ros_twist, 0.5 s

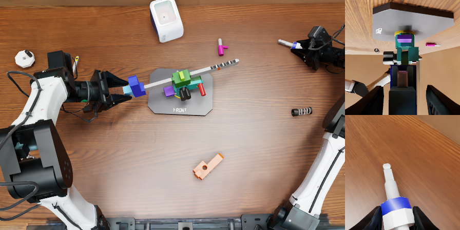R 573 -399 15, 59 65 -48, 78 -60 15, 30. L 380 170 122, 20 -86 -48, 98 22 1, 42. Camera 49 44 896, 31 -1 -95, -2 -100 0

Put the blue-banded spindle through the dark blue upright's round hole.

right_twist: {linear: {x: -0.002, y: -0.016, z: 0.055}, angular: {x: 0.00, y: -0.01, z: -0.02}}
right_gripper: {position: 0.000}
left_twist: {linear: {x: -0.009, y: 0.052, z: 0.020}, angular: {x: 0.01, y: 0.01, z: 0.00}}
left_gripper: {position: 0.042}
